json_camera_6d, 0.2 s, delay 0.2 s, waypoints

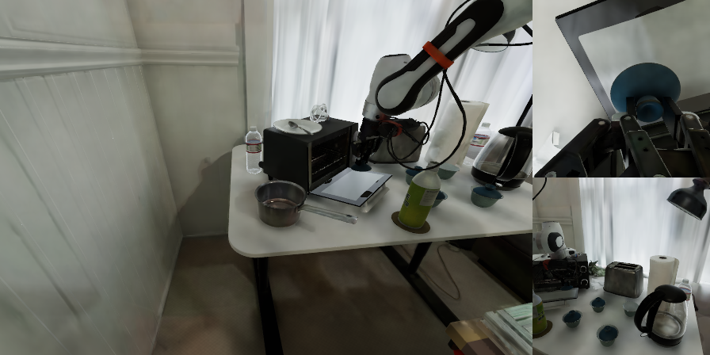R 354 -61 804, -1 81 58, -90 25 -36, 27. Camera 433, 1 -88 -48
{"arm": {"position": [0.354, -0.061, 0.804], "rotation": [0.442, 0.525, -0.727, -0.897, 0.250, -0.365], "gripper": 0.027}}

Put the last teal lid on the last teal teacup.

{"arm": {"position": [0.506, -0.088, 0.809], "rotation": [0.056, 0.605, -0.794, -0.998, 0.064, -0.022], "gripper": 0.000}}
